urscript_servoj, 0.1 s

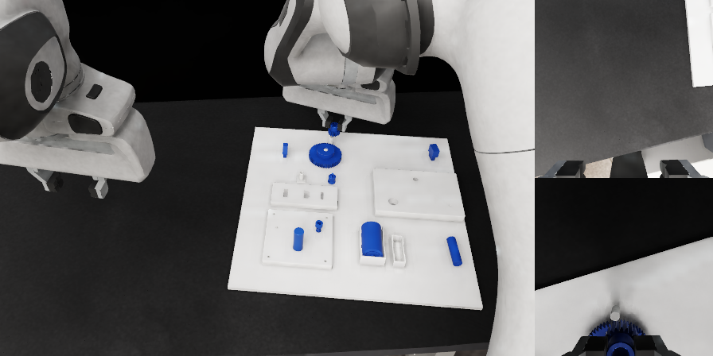R joints 21 41 -16 -103 17 142 67, 644 -188 68, 0 0 -100, -45 -89 0, 15. L joints -4 -31 -6 -163 -4 132 53, 332 191 257, 0 0 -100, -26 -97 0, 43. Camera -121 3 710, 70 -6 -71, -8 -100 0
servoj([0.3663, 0.7228, -0.2849, -1.8053, 0.3007, 2.4835, 1.1621]) # right
rq_move(207) # right
servoj([-0.0757, -0.5414, -0.1066, -2.8395, -0.0718, 2.2999, 0.9277]) # left
rq_move(116) # left

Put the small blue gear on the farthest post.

servoj([0.3592, 0.7513, -0.2780, -1.7812, 0.3046, 2.4927, 1.1594]) # right
rq_move(255) # right
rq_move(114) # left
